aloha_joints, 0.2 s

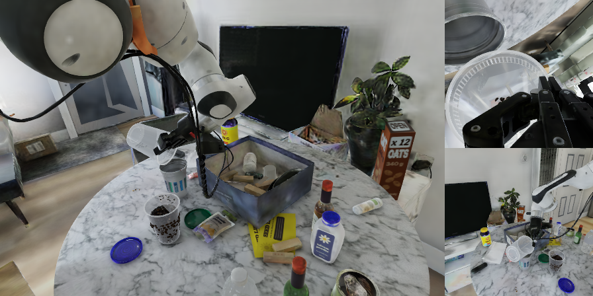R joints -25 47 34 -92 25 104 -98, 559 196 209, -44 70 -56, -87 -20 44, 5. Camera 157 -415 579, 67 58 -47, 63 -78 -7
[-0.444, 0.817, 0.585, -1.607, 0.430, 1.810, -1.717, 0.06]

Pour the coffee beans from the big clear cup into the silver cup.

[-0.483, 0.936, 0.601, -1.505, 0.470, 1.710, -1.785, 0.00]
